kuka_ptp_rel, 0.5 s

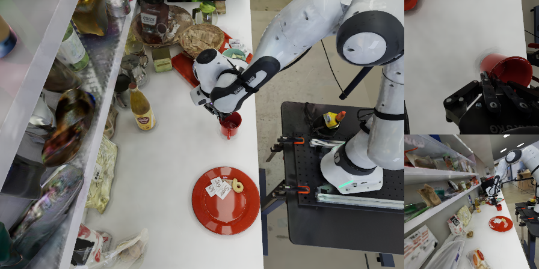R joints -29 26 7 -126 -7 140 -87, 459 -184 73, -19 6 -98, -92 33 20, 7. Camera 496 369 1008, 3 -45 -89, -100 -8 0

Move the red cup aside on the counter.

PTP_REL {A1 -0.03, A2 0.10, A3 0.06, A4 0.08, A5 -0.05, A6 0.11, A7 0.05}
GRIP(0.0)
